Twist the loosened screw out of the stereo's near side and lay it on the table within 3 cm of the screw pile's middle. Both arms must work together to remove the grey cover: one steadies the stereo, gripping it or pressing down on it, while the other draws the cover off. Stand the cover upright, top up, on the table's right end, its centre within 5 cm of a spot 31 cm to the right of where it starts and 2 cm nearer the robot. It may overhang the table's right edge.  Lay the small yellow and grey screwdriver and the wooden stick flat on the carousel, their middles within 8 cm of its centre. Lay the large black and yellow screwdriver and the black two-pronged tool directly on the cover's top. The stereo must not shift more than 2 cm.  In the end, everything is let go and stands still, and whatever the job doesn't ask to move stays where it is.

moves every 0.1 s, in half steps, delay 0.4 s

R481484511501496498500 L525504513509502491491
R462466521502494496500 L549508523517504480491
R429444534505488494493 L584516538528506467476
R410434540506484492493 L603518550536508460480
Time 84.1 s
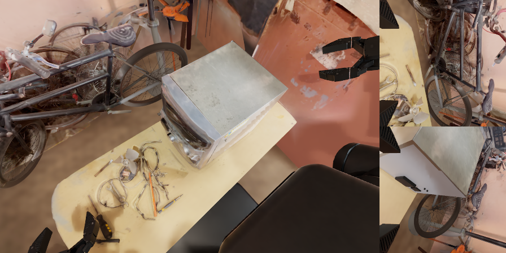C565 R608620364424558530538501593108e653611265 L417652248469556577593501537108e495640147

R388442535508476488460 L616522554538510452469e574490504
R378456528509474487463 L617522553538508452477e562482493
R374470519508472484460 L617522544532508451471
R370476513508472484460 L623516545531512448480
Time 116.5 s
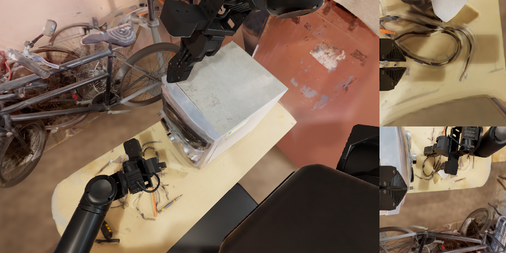C565 R492604334451587493450478584000e606541327 L474697292514596524592478533009e437621198

L607418458525482472500e522516404
L608418460526482471500e531518408
R498524504 L612422474527480469491
R497546505 L615424486527478469491
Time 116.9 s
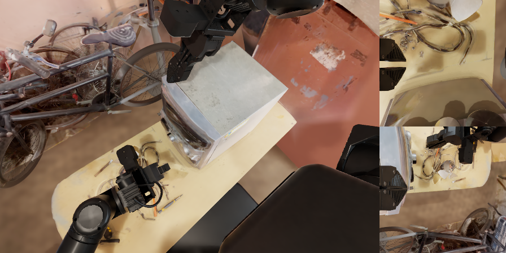C565 R492604334451587493450478584000e606541327 L484680287521590537585464539009e435619184

R502562505 L617430499524480470495
R500562504 L617438508523482469500
R501546503 L588458520514488478500
R503528499 L565476526507494486500
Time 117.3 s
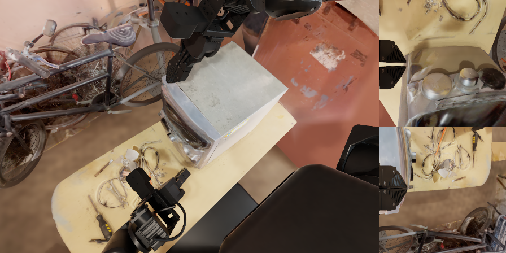C565 R492606334450586494451478584000e606542328 L504663282530575559569441542002e442623168

R501518498 L538484540504498496500e552546535
R501518498 L530494538e544538542
R501512498 L511494526
R501508498 L502496510
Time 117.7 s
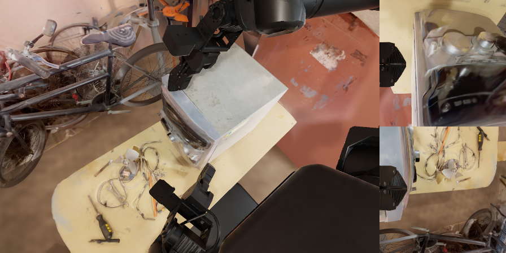C565 R492616335450587493450478584000e606546329 L523652285534561572553425539000e455635167

R503508499
R503508499
R504508497
R504508497
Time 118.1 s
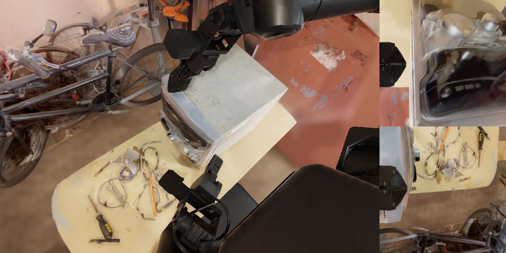C565 R491617335450586493451478584000e606546330 L528651291534560573552424538000e462642173

R504508497
R504508497
R512508504
R521508511
R526510515
R524512514
R521514511
R521516511
R516514508
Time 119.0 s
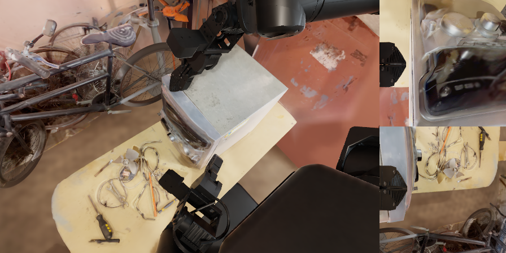C565 R493618337450586493450477584000e608547330 L528651291534560573552424538000e462642173

R512512506
R511512505
R511512505
R511512505
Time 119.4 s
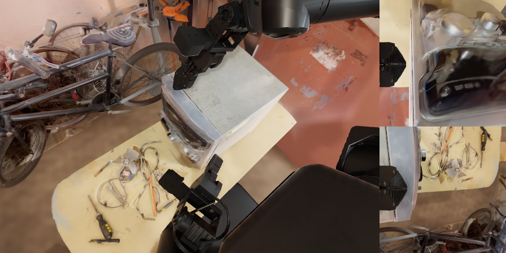C565 R495618338449586493450477583000e611549329 L528651291534560573552424538000e462642173

R511512505
R511512505
R511512505
R511512505 L495500509
R511512505 L491500518
R511512505 L495500520
R511512505 L503500515
R514512507 L509500513
R517512511 L511500514
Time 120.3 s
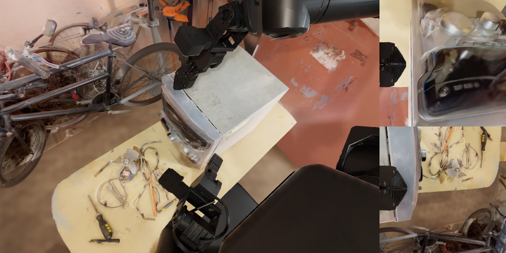C565 R496618338449586493450477583000e611549329 L528651292534560572552424538000e462642174

R519512512 L504500509
R517512511 L500500504
R513512509
R512512508
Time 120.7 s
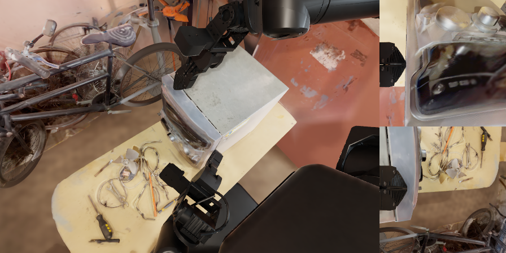C565 R496618338449586493450477583000e611549329 L529651295535560572552424538000e463643177

R508510502
R504506500
R504508500
R504508500
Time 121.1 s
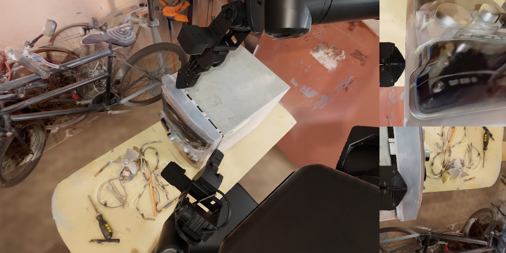C565 R498619340449586493450477584000e612550329 L529651296534560572552424538000e464643178

R504506500
R504506500
R505510498 L504500506
R505512498 L509500513
R505510498 L512500515
R505510498 L514502516
R505510498 L520502519
R505510498 L523502521
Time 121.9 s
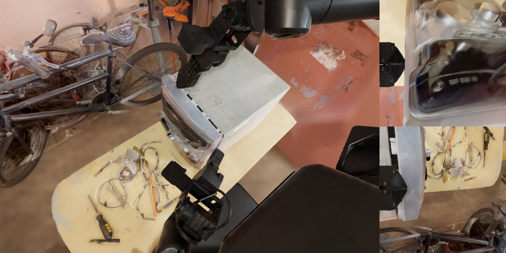C565 R498619340450586494450477584000e612550329 L530651297534560573552424538000e465644179

R504510497 L529502522
R504510497 L534500522
R500500500500500500500 L500500500500500500500
L500500500
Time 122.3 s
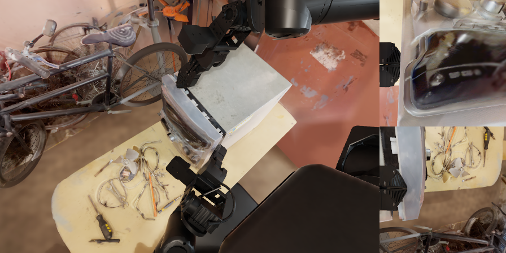C565 R498619340450586494451477584000e613550329 L533652300533560573552424539000e467645182

L504500504
hold
hold
hold
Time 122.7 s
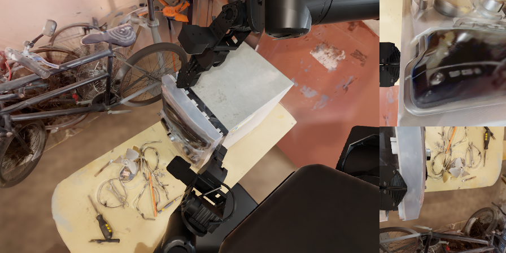C565 R498619341450586494451477584000e613550329 L533651300533560573552424538000e468646183

R500504500 L512500508
R500508500 L521500515
R500506500 L529500517499502497500
R501506498 L536500518
R501506498 L540502523
R501506498 L544502524
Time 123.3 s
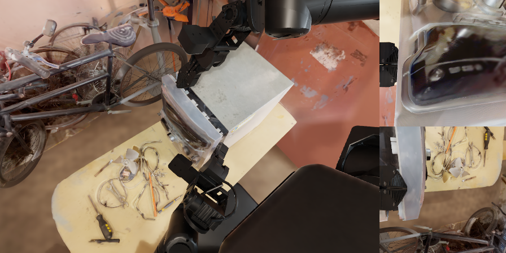C565 R498619341449586494451477584000e613550329 L534651302533560573553424539000e469646185

R501506498 L541502521
R502506496 L539500520
R502506496 L526498511
R502506496 L514498503
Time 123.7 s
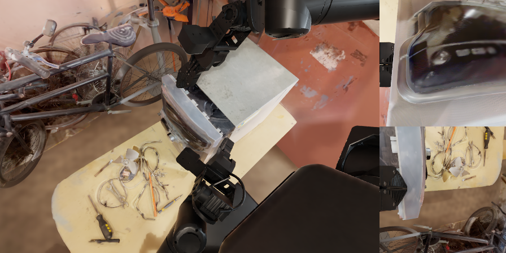C565 R498619341449586494451477584000e613550329 L539652307533560573552424539000e474648190

R502506496 L508498497
R502506496 L508498497
R502506496 L508498497
R502506496 L508498497
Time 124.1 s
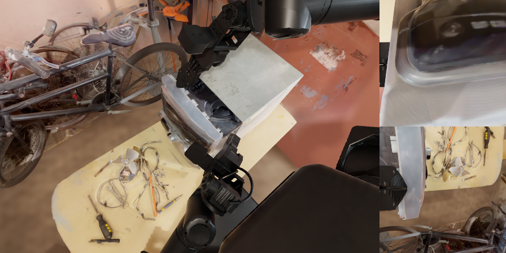C565 R498619341449586494451477584000e613550329 L544652310533560573552424539000e478649194

R502506496 L508498497
R502506496 L508498497
R502506496 L501492476
R502506496 L492488453
R502506496 L483482440502504501500
R502506496 L481474436504508504500
R502506496 L464442439514526516500
R502506496 L448416442524542528500
R502506496 L430394453532546534500
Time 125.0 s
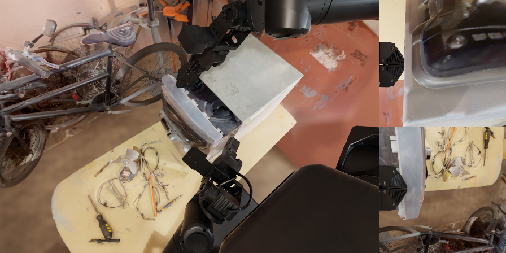C565 R498619341449586494451477584000e613550329 L542650305534559573552424538000e475648190

R502506496 L431394451533550537500
R509484491496498496514 L434402475535550538500e393396508
R517464484493496492512 L438412498535548538500e422408525
R544476466480486483540 L445426533533546537500
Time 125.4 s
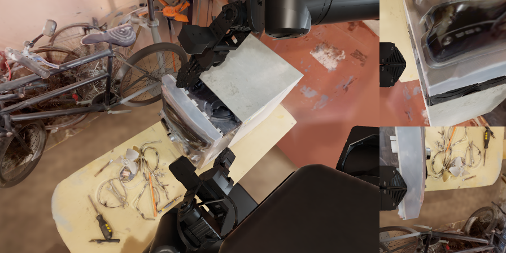C565 R498619341449586494451477584000e613550329 L535638292542556571568428516000e456639185

R574502448467478477540 L450438555533546537500
R562526462480488486540 L458444578532546534500
R536536473495498497540 L461452590529546535500
R517522480500498500540 L465464608527544531500
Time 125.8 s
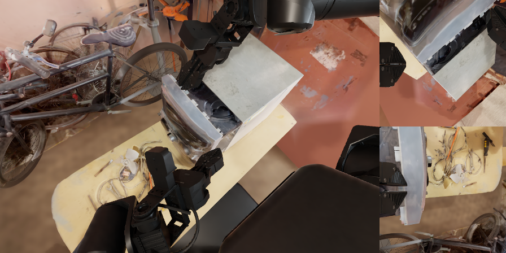C565 R502617337455588486446486583014e613550328 L524620287555552565581449472000e435619189

R505506494500500500540 L466476620524540528500
R497496501502500501527 L476502613518534522500e509440572
R497496501502500501515 L484520606512528520500e512446564
R498496499500500500505 L503550564503514513500
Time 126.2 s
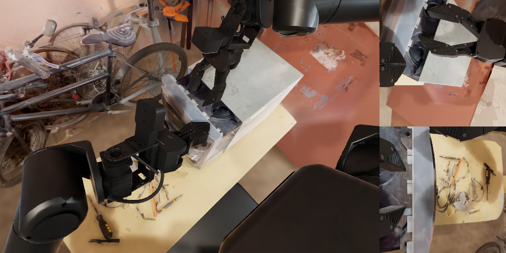C565 R512622329465589472439500580066e617552328 L516610304563553557574481436000e432607210

R498496499 L521564529498504504500
L520558505
L510550498
L504544497
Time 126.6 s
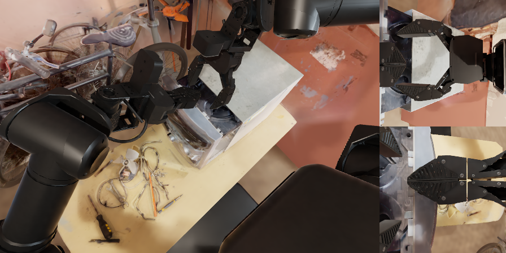C565 R513622329465590473440500580100e617552328 L511610326566556551561500421000e434599224

L501546494
L499534493
L496530489493500501500
L496530491492500503500
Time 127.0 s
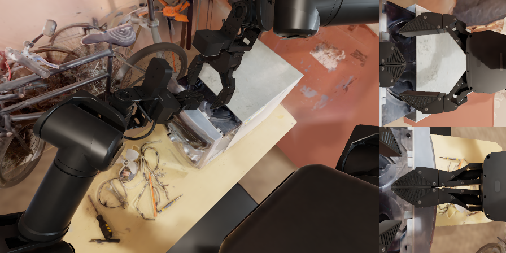C565 R513622329465589473439500580100e617552328 L514619329566556550560501420000e436602225

L496530491492500503500
L496530491492500503500
L496530491492500503500
L496530491492498503500
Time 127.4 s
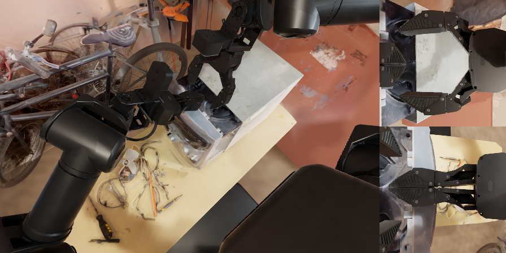C565 R513622329465589473439500580100e617552328 L514620329567554551559502420000e436603225

L496530491493498501500
R504520504 L496530489493498501500
R508542506501498503500 L494528490492500503500
R515552510 L494528490492500503500
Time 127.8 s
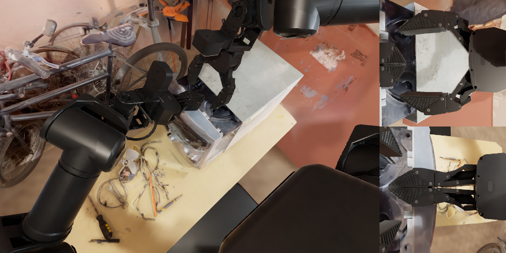C565 R513622329465589473439500580100e617552328 L514620329567554551559503419000e436603225

R520550510 L494528490492498503500
R526530515 L494528490492498503500
R530514520 L494528490493498501500
R531504523 L494528490493500501500
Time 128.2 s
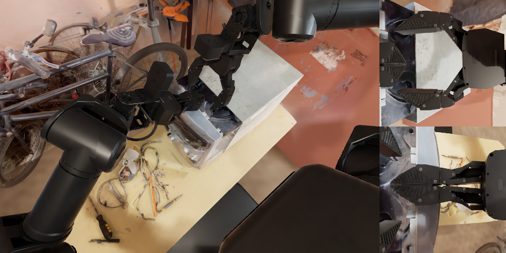C565 R513626330464589473439499579100e619554328 L515620329567554551559503419000e437603225

R532500525 L494528490492500503500
R537502532 L494528490492498503500
R546508541 L494528490492498503500
R500500500500500500500 L494528490493498501500
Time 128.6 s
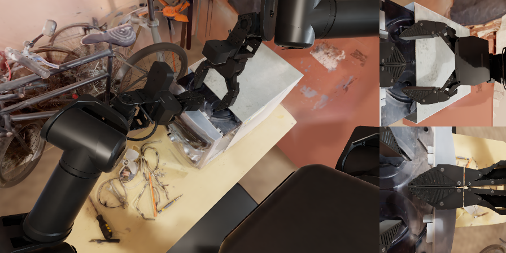C565 R519631333464589472438500579100e623559327 L515620329567554551559503419000e437603225

R500500500500500500500 L493528492491498500500
R488504492 L493528492492500503500
R493504492 L493528492492500503500
R498502495 L493528492492498503500
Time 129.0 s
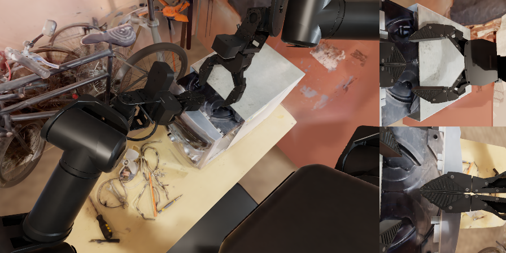C565 R522629335464589471436499576099e626561325 L515620329567554551559503419000e437603225

L491528491493498501500
L491528491493498501500
R504512504501504498500 L493534492492498503500
R510520512500506496500 L493538492492498503500
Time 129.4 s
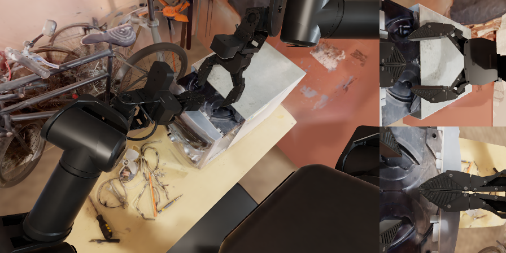C565 R521629335464589471436499577099e626561325 L515620329567554551559503419000e437603225

R525514522 L491538491492498503500
R537506532 L491536491492498503500
R546504541 L491536491492498503500
R552508549501506498500 L492536489492498503500
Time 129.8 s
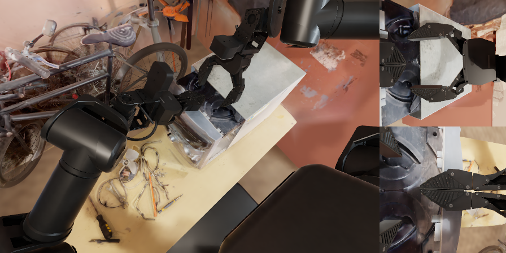C565 R522630335464589472437499578099e626561325 L515620329567554551559502419000e437603225

R500500500500500500500 L500500500500500500500
R500500500500500500500
R510500507 L498504499
L501506498
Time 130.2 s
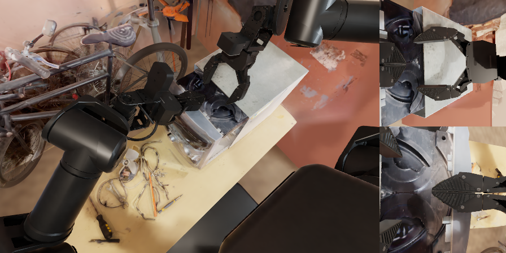C565 R526630337464588470436500577099e629563324 L515620329567553551559503419000e437604225

L501506498
L501504498
R512502515500502500500 L501508498
R526504529501504498500 L501512498
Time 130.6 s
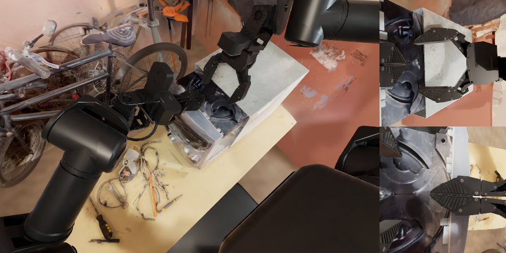C565 R526630336465588470435500576099e629564324 L515620329567553551559503419000e437604225

R533506537501506498500 L501516498
R542514550504510496500 L499518497
R500500500500500500500 L500500500500500500500
R500500500500500500500 L500500500
R507506508
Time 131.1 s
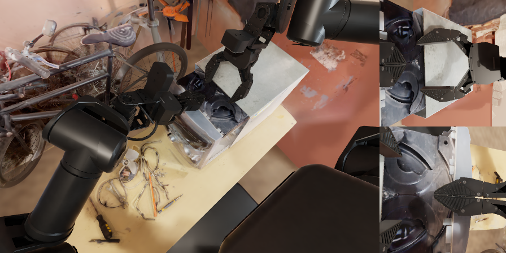C565 R528629338464588469434500575099e630565323 L515620330567553551559503419000e437604225

R499502502
R496500496
hold
hold
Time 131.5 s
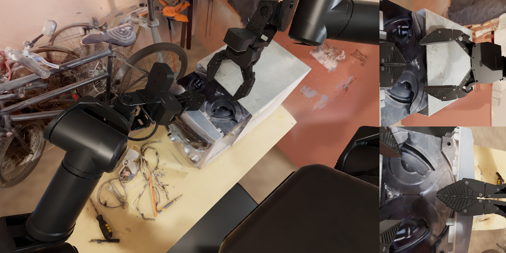C565 R529629339464588470434499576099e631565323 L515620330568553551559504419000e437604225

hold
R496506500501502498500 L497506496
R491510500501504498500 L494512495497498501500
R489512499501504498500 L491516491495496502500
R491512500502506496500 L488520489492496503500
R496508498 L487524487490498502500
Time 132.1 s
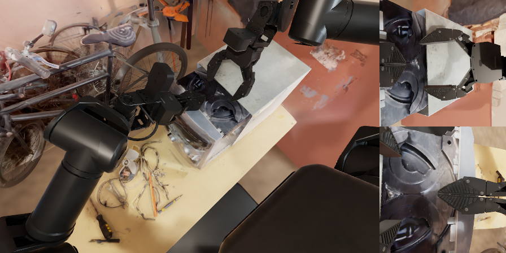C565 R529629339464588470435500576099e631565323 L515620330568553551559504419000e437604225

R499502497 L484528487489496504500
L484528487491496504500
L485528490492498503500
L485528490492498503500
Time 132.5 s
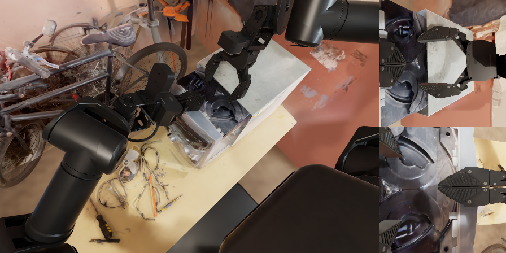C565 R527631340464589473438500579099e629564324 L515620329567553552560503420000e437604224

L484530492492498503500
L484530492492498503500
L484528492492498503500
L484530492492498503500
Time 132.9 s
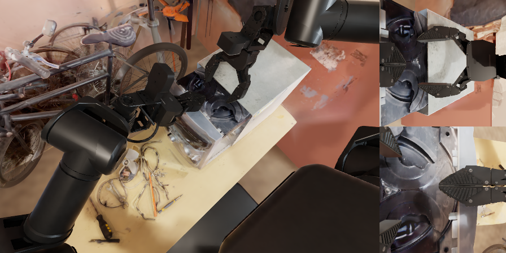C565 R527631339465589473438500579099e629564324 L515620329567554552560502420000e437604224

L484530492492498503500
R505500503 L486530493494498504500
R512500508 L486530493494498504500
R514500512 L484530492492498503500
R513500513 L484530492492498503500
R516502517 L486530493492498503500
R519502521 L486530493492496503500
R516504522 L484530492494496504500
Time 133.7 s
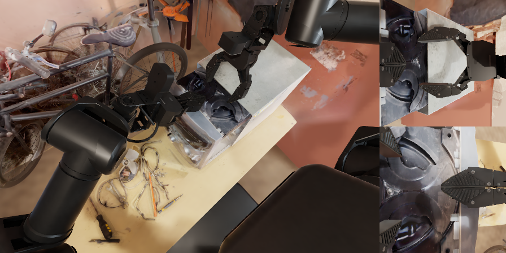C565 R528631340465589472438500578099e630564323 L515620329567554552560502420000e437604224

R516506522 L486530493494498504500
R516506522 L486530493492498503500
R516506522 L486530493492498503500
R516506522 L486530493492498503500
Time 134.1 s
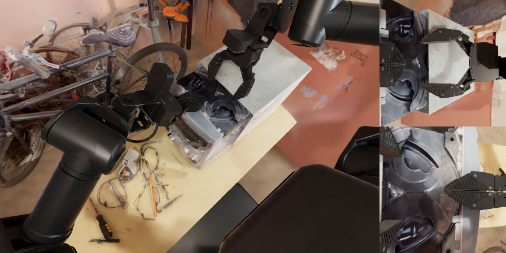C565 R530631340465589471436500577099e631565323 L515620329567554552560502420000e436604224

R516506522 L486530493492498503500
R517506520 L486530493492498503500
R515506519 L486530493492498503500
R515506519 L486530493492498503500
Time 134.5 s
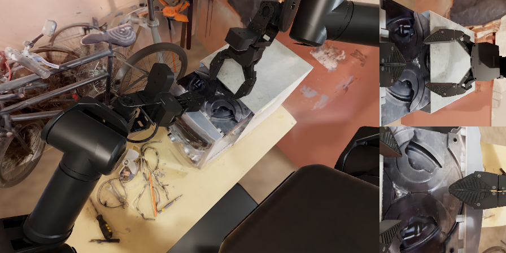C565 R531630341465589471437500577099e632566322 L515620328567554552560502420000e436604224

R517508520 L486530493492498503500
R518508522 L486530493492498503500
R500500500500500500500 L486530493494496504500
R500500500 L486530493494496504500
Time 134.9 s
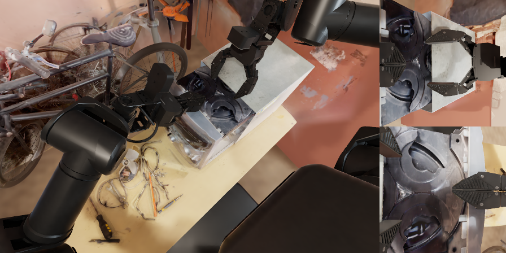C565 R532630342464589471436500577099e633567322 L515620328567553552560502420000e436604224

L486530493492498503500
L486530493492498503500
L486530493492498503500
L486530493491498504500
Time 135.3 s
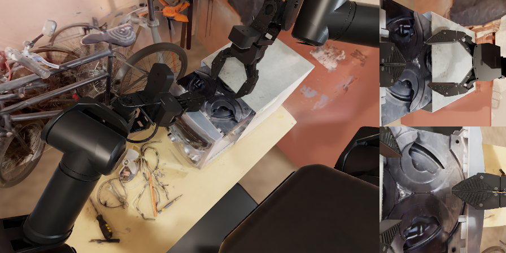C565 R532630342464589471436500577099e633567321 L515620328567553552560502420000e436604224

L486530493491498504500
L486530493492498503500
L486530493492498503500
L486530493492498503500
R497504501 L486530493494498504500
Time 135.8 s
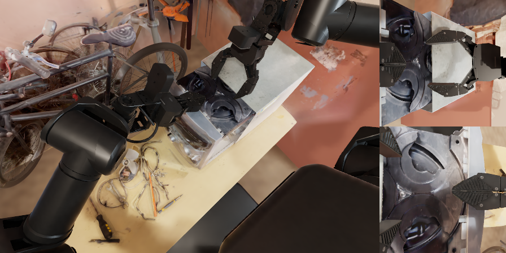C565 R533630342464589471436500577099e633567321 L515620328567554552560502420000e436604224

R494506504501502498500 L486530493494496504500
R492508503502502496500 L486530493492496503500
R490510502503502495500 L486530493492498503500
R498506504 L486530493492498503500
R507502504 L486530493492498503500
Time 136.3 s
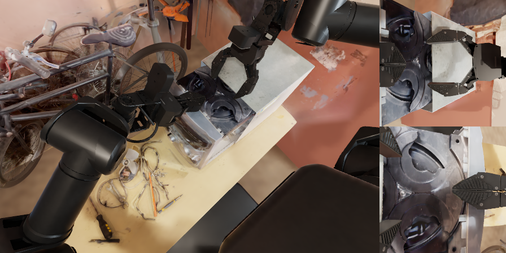C565 R532630342464589471437499577099e633567321 L515620328567554552560502420000e436604224

R512502508 L485530495492498503500
R511500510 L485530495492498503500
R513502513 L486530493494498504500
R516502517 L486530493494496504500
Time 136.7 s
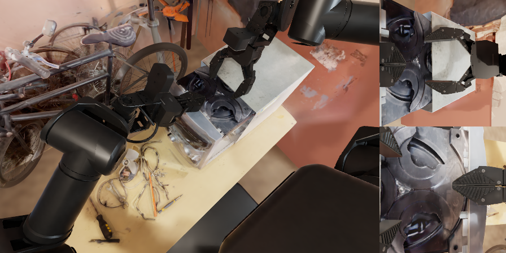C565 R531631343466590473438500578099e631566323 L515620328567554552560502420000e436604224

R518504522 L485530495494496504500
R519506525 L486530493492498503500
R500500500500500500500 L486530493492498503500
R500500500 L485530495492498503500
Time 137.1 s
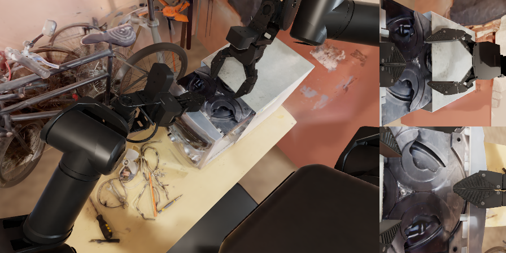C565 R532630343465590472436500577099e632566322 L515620328567553552560502420000e436604224

L485530495492498503500
L485530495491498504500
L485530495493496505500
L485530495494496504500
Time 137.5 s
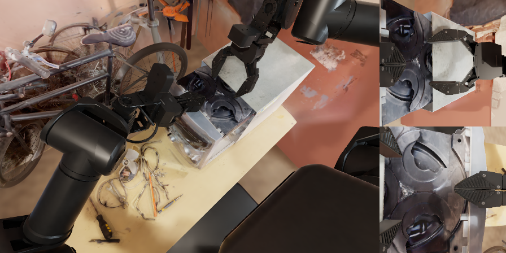C565 R533630343465589472436499577099e633567322 L515620328567553552560502420000e436604224

L485530495494498504500
L485530495492498503500
L485530495492496503500
L485530495494496504500
